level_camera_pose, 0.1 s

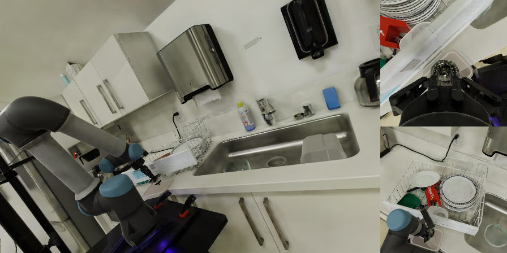R -414 362 1019, 24 96 12, 43 1 -90, 30. Camera 572, -9 18 98, 89 45 0
R396590505524596512543501410030

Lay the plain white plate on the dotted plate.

R396588504524596512543501410030
